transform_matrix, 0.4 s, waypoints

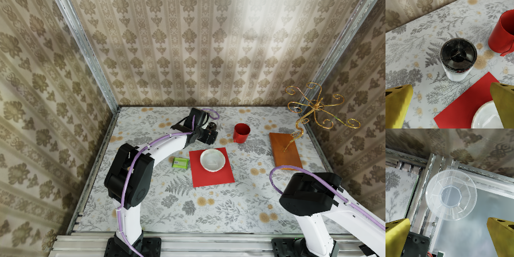R -57 -480 137, 15 -48 -87, -96 -30 0, 92. L 458 40 139, 63 -33 -70, -49 -87 -3, 92. Camera -70 77 811, 63 2 -78, 1 -100 -1
right matrix: 0.256 -0.955 0.148 -0.057 -0.828 -0.296 -0.477 -0.480 0.500 0.000 -0.866 0.137; gripper: 0.092
left matrix: 0.606 -0.487 0.629 0.458 -0.359 -0.873 -0.331 0.040 0.710 -0.025 -0.704 0.139; gripper: 0.092

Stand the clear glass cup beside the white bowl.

right matrix: 0.258 -0.955 0.148 -0.057 -0.827 -0.298 -0.476 -0.480 0.499 0.001 -0.867 0.136; gripper: 0.093
left matrix: 0.584 -0.510 0.631 0.451 -0.353 -0.860 -0.368 0.036 0.731 -0.007 -0.682 0.160; gripper: 0.093
